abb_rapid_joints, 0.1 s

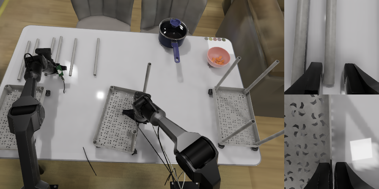R joints 36 116 -87 -7 55 54, 341 -45 59, 12 -1 -99, -14 -99 0, 2. L joints 10 154 -134 -4 52 6, 594 403 22, 48 3 -88, 7 -100 0, 22. Camera -3 -2 919, 48 -4 -88, 5 -100 8
T_ROB_R: MoveAbsJ [36.3,116.1,-87.4,-7.0,55.1,53.7], vmax, fine, tool0;
T_ROB_R: g_MoveTo 2.5;
T_ROB_L: MoveAbsJ [10.4,153.7,-134.3,-4.5,51.6,5.6], vmax, fine, tool0;
T_ROB_L: g_MoveTo 22.1;

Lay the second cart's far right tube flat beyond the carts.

T_ROB_R: MoveAbsJ [36.1,116.5,-87.1,-7.0,56.0,53.6], vmax, fine, tool0;
T_ROB_R: g_MoveTo 0.0;
T_ROB_L: MoveAbsJ [10.6,145.5,-122.7,-9.9,45.6,3.2], vmax, fine, tool0;
T_ROB_L: g_MoveTo 22.7;
